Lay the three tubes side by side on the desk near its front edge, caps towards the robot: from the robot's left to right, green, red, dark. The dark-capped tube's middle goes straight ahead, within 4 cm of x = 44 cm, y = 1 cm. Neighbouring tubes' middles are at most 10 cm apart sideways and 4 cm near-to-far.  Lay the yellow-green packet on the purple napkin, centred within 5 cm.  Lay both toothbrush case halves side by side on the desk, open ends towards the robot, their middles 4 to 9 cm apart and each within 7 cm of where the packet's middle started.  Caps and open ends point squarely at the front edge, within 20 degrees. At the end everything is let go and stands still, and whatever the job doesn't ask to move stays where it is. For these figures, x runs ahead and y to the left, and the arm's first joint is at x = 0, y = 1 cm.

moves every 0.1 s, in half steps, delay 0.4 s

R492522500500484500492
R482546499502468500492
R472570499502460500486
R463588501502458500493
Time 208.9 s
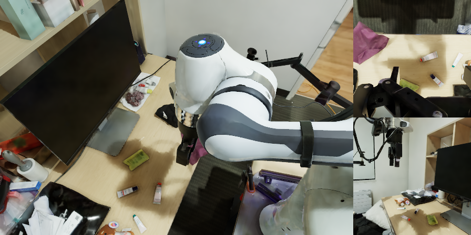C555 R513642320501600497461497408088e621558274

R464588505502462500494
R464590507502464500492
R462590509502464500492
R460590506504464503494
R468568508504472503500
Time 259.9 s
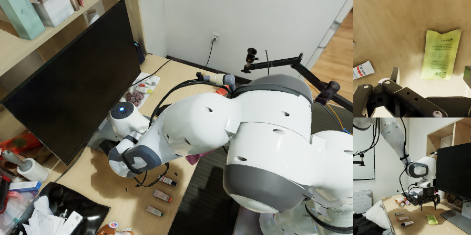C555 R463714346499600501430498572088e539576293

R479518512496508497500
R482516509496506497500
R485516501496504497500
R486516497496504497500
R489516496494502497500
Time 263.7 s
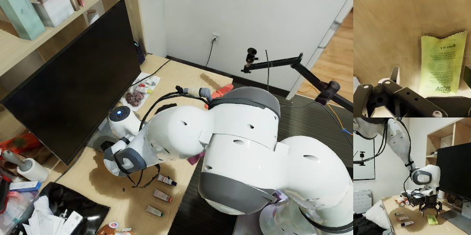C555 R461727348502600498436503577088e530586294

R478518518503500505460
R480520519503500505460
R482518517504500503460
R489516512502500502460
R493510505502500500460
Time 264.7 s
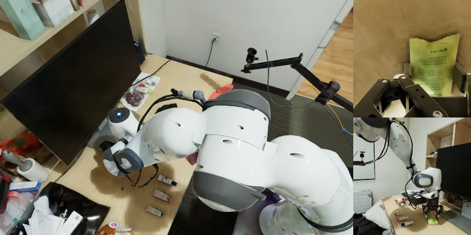C555 R458730351500600499436501577059e528589296

R502506498
R502506498
R504486499
R505466497
R507434497
R507402497
R511406494
R519424487
R528450483497500493490
R534470482498502491490
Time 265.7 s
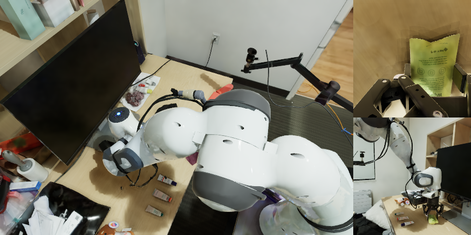C555 R457728352499600500436499576059e528588296

R536478485498502491490
R534478484498502491490
R525476487499502494490
R516478489
R510484492
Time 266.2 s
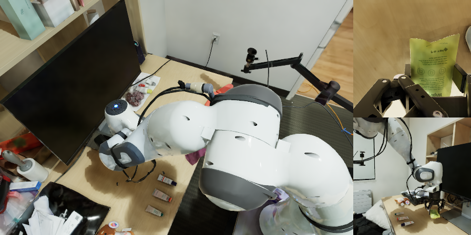C555 R455721352497600500435498576059e531584295

R505494497
hold
R497506504
R495506503
R495506503
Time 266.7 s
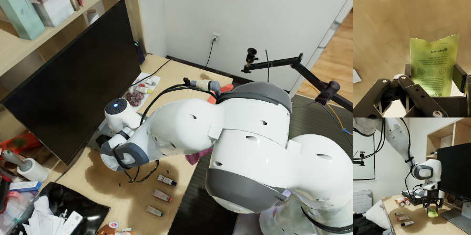C555 R459717350500600499436501576059e533581294

R495506505
R495506505
R495506505
R495504505
R495504505
R493504505
R493504505
R493502505
R495502503
R498500502
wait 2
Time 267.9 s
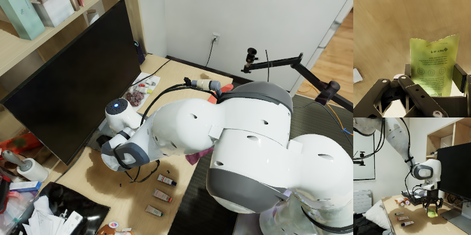C555 R459718350500600499436501576059e533581293

hold
R515486507
R532472512
R558454517
R582438518
R599432513
R607434507496496501490
R610440501493494503490
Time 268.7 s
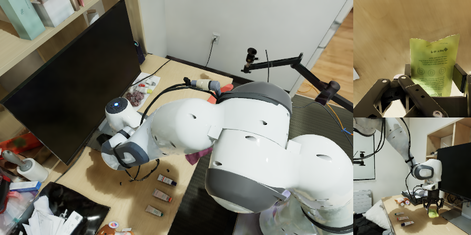C555 R460717354501600501436500577059e535580294

R611454497495494503490
R611466497495494503490
R610474501495494503490
R583482494497494506490
R582484498497496506490
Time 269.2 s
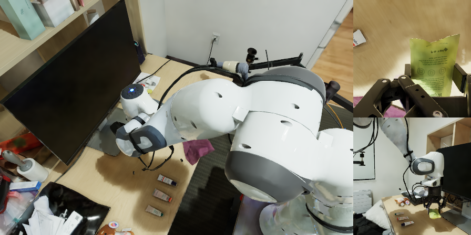C555 R474708360502600501437500578059e543573295

R586488500497494506490
R597490505497494506490
R577490501497494506490
R579488501497494506490
R581488502497494506490
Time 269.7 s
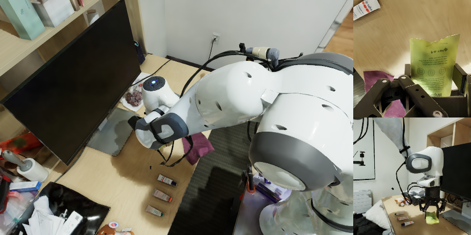C555 R490705364502600501437501578059e551567297

R593490504499494506490
R574490498499496506490
R574504498497496507490
R572518498497494507490
R579530501497494506490
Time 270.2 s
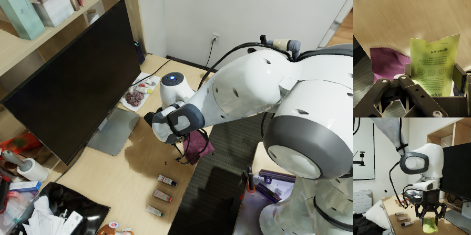C555 R504706369503600501437502578059e557563299

R565552499497496506490
R548566495499496506490
R530574494499496506490
R518574491
R511566494
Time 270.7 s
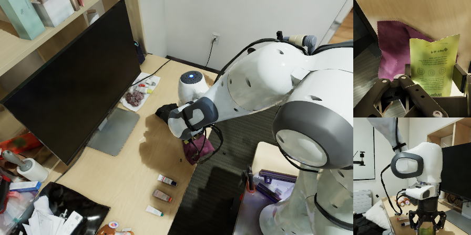C555 R520709372503600500437502577059e560563302

R505554495
R500542498
R498526502
R499522504
R500520502
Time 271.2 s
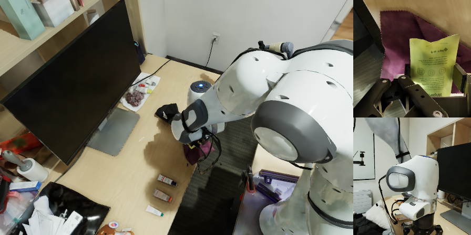C555 R524721371501600499436502577059e555567306

R500520502
R500520500
R502516498
R505512495
R505506495502498502520
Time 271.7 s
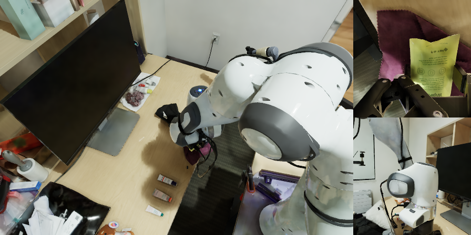C555 R524725371501600499436502577059e551569308

R503504496502498502520
R503502496502498502520
R503502494502498502513
R503502494
R503502494
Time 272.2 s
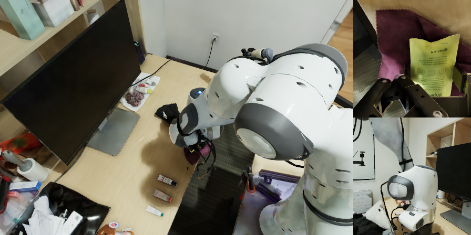C555 R524727371501600499436502577062e550571309

R505502495
R505502495
R505500495
R503500496
hold
